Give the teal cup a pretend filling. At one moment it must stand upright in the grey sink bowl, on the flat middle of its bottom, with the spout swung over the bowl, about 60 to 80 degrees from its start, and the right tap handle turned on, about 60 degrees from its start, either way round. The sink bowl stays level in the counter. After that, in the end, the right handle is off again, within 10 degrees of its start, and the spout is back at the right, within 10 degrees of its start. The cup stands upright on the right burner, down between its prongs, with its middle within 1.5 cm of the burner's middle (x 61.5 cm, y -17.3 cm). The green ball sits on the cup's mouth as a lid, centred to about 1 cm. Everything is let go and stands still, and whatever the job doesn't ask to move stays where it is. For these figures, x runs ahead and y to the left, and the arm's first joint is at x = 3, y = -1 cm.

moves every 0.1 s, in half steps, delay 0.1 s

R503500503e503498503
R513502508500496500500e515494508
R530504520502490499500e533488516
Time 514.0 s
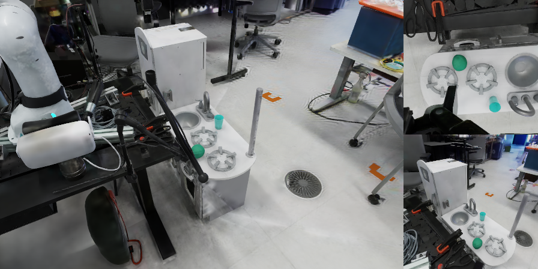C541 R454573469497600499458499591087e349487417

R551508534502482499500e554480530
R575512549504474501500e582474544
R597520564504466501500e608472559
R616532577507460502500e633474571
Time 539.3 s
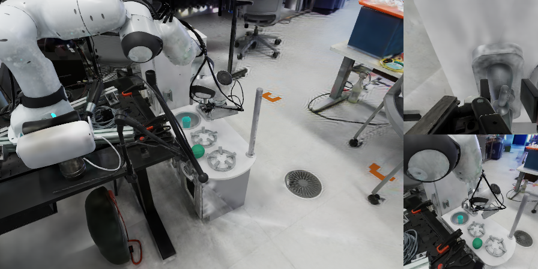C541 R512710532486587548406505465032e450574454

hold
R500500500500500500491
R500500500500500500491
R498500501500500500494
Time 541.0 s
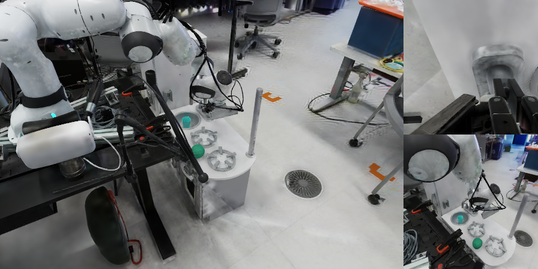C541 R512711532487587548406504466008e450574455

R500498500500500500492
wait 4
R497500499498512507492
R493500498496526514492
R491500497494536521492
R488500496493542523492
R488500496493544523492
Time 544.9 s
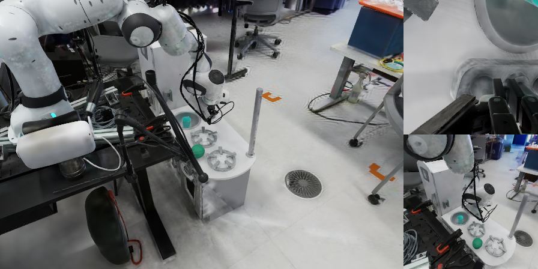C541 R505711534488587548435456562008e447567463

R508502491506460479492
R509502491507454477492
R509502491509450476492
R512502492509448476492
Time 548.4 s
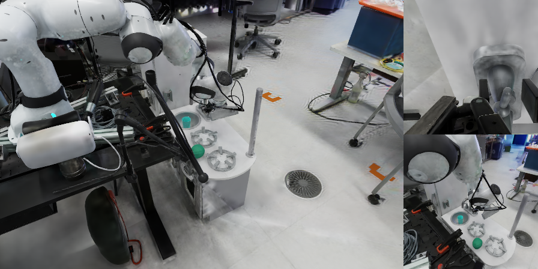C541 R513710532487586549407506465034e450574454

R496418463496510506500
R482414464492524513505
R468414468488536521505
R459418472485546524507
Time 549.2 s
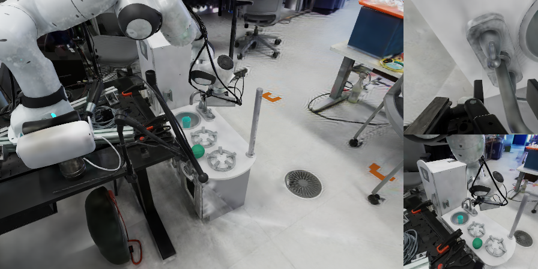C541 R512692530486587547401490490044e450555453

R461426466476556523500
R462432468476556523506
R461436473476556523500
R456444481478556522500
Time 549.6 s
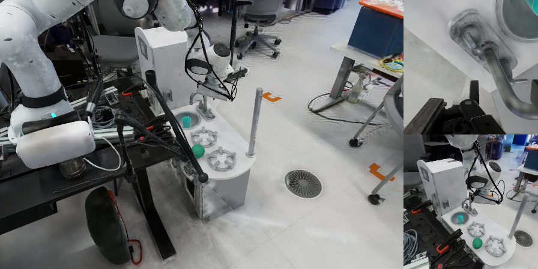C541 R509685530487589543403480512049e447545457

R448448490480556522500
R439462506480556522500
R430474519480556522500
R432494529479554520500
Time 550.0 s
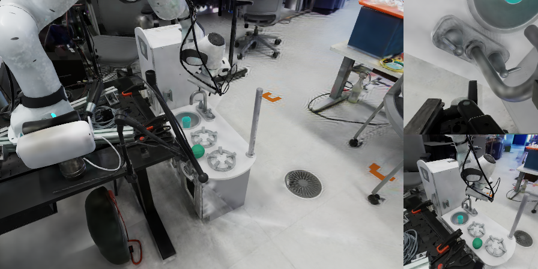C541 R503679534487592538413471540052e442537464

R434508535480554517500
R451532525485540511500
R469550515489528506500
R487558500494520500484
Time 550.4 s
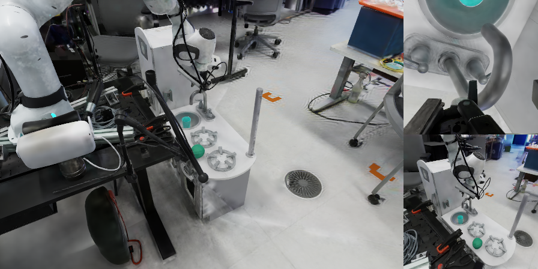C541 R493680542485593533424468557052e437536473

R501560491497516499484
R520542477500502494480
R532524468503488489490
R544508462506476485493
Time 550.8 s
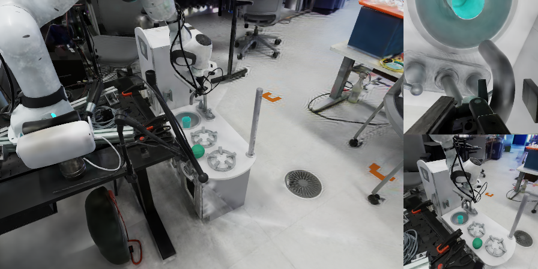C541 R490688542485594531426468559033e437541475

R553500457505468484500
R556498458507464483500
R554500465507462483500
R552502474508460485500
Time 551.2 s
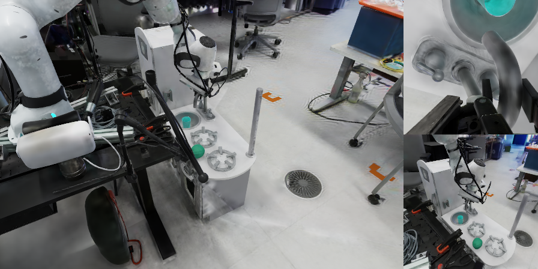C541 R496688537487594531415474545029e439542472

R551504481506460485500
R549504488506462487500
R546504493506464487500
R533504497506476492500
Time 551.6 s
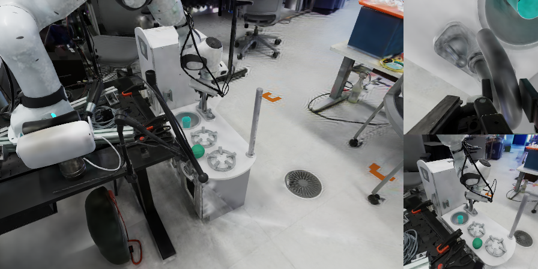C541 R503688535488594531405480525029e442544469

R520504497503486497500
R509504497502494499500
R506502498
R505502496502500499518
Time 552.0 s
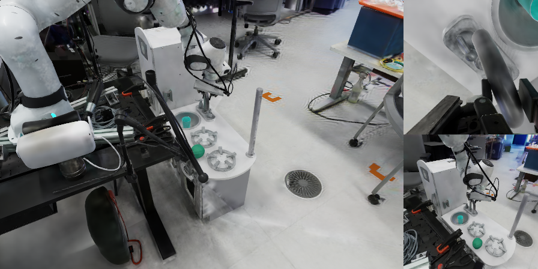C541 R506688535488594531403482517029e443546468

R505502496502500499518
R505502496502500499516
R503502495500500500506
R501500496
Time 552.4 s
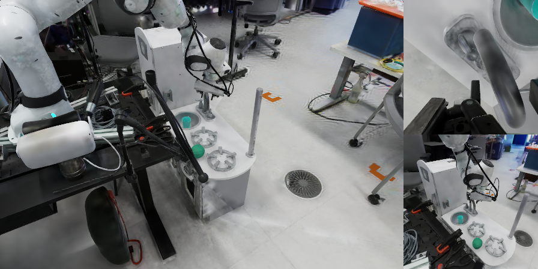C541 R506689535488594532403482516047e443547468

hold
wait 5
R502484493
R503470489
R504448482500502500505
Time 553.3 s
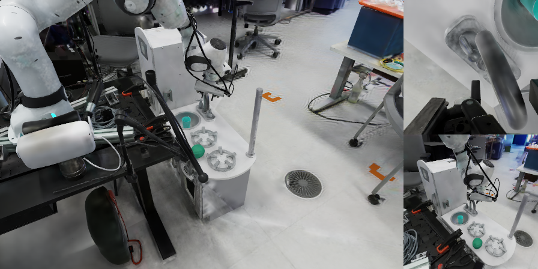C541 R507688535488594532403482516047e443547467

R504430475501500502505
R499428471499500503505
R490434470
R483454474
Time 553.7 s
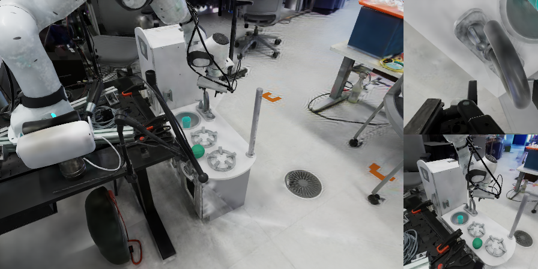C541 R510681533489594533403483517053e443543466

R478472480
R477486482
R478490486
R481492487
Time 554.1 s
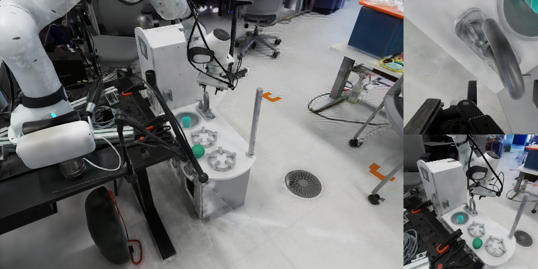C541 R510678532489594533403483517053e443539465

R483490487
R486488490
R491490491
R496494493
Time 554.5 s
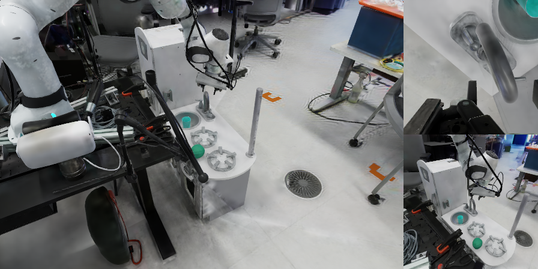C541 R508677531488594532403482517053e442538464

R499498496
hold
R502504499
R503504501
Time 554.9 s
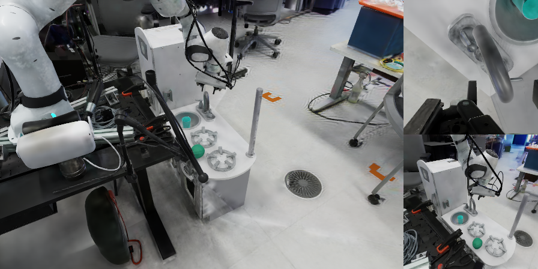C541 R508676530488594532403482517053e442536464

R503502501
R503502503
R503502503
R503502503
R503502503
R503502503
R480502498
R460504492
R430506487
R411504487
R407500487
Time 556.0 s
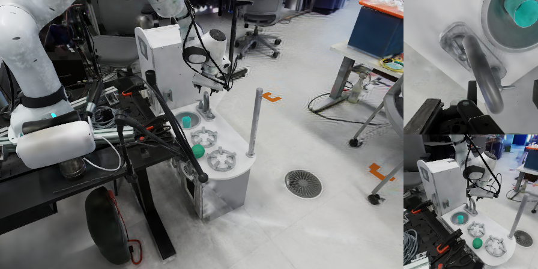C541 R502679529486594531403480516053e441535464

R409514486502496493507
R415528486498488488507
R435526490498488488505
R453544497497482486509
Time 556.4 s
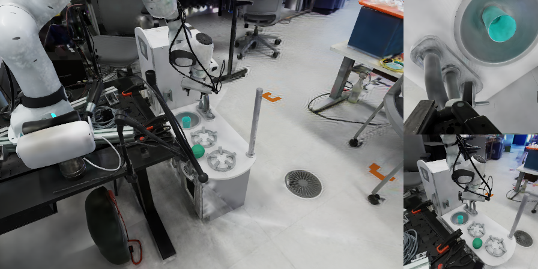C541 R489683527486595529402482512060e440532464

R466558505496476482509
R477566512496476480507
R478584516495472478509
R482596516492470477510
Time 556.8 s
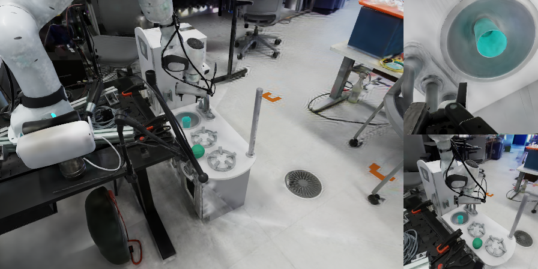C541 R483690527488596526401487501070e440535467

R489594516492472477508
R499590522496478480500
R508582525497484484500
R515570525500490487500
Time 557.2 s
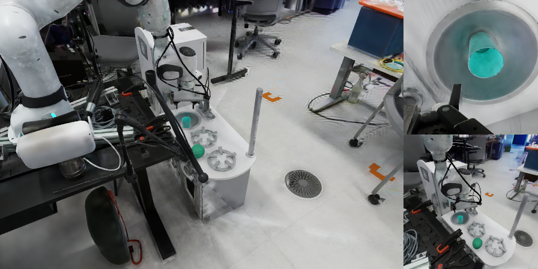C541 R477702527491597521401494488079e439543473

R518560522500492487500
R517550520501494489500
R516538518501496491500
R515532518501498491500
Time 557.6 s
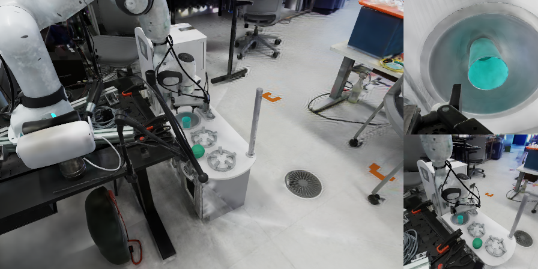C541 R477709529492598519401496483079e439550476

R515530518503498491500
R514530516503500491500
R512532517502500493500
R512532517502500493500
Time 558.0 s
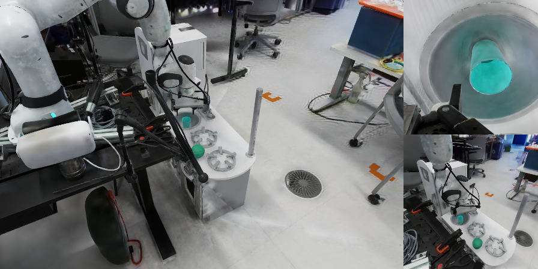C541 R477712529493598519402496483079e439553476

R512528517502500493500
R512524517502500493500
R511518515502500493500
R513514513502500493500
